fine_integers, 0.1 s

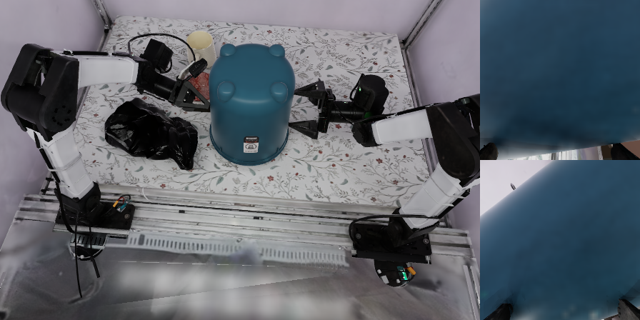R 296 -118 149, 4 100 -9, -46 -6 -88, 94. L 291 122 138, -26 -94 -22, -49 -7 87, 94. Camera -155 4 768, 42 2 -91, 8 -100 2
29574,-11777,14940,-16133,4299,3291,9362,29150,12239,13827,16715,-6503,1462,9419

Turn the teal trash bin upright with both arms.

28136,-9901,20189,-16225,1346,2360,9400,28422,9639,20919,15713,-8709,3679,9420
